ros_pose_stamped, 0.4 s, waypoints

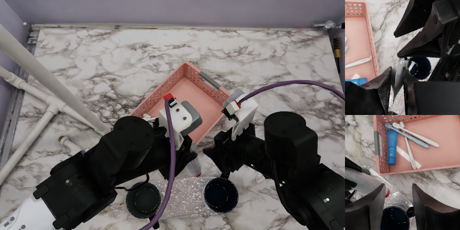R 276 -90 221, 51 65 -56, 67 -71 -21, 41. L 252 -35 254, 40 -79 -47, -76 -57 31, 15. Camera 148 0 756, 34 1 -94, 2 -100 0
right_pose: {position: {x: 0.2763, y: -0.0901, z: 0.2213}, orientation: {x: -0.836, y: -0.282, z: -0.395, w: 0.258}}
right_gripper: {position: 0.0408}
left_pose: {position: {x: 0.2518, y: -0.0350, z: 0.2539}, orientation: {x: 0.798, y: -0.313, z: 0.384, w: 0.342}}
left_gripper: {position: 0.0155}

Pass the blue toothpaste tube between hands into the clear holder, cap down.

right_pose: {position: {x: 0.2826, y: -0.0683, z: 0.1900}, orientation: {x: -0.869, y: -0.284, z: -0.271, w: 0.303}}
right_gripper: {position: 0.0412}
left_pose: {position: {x: 0.1991, y: -0.0388, z: 0.2368}, orientation: {x: 0.771, y: -0.409, z: 0.419, w: 0.249}}
left_gripper: {position: 0.0000}
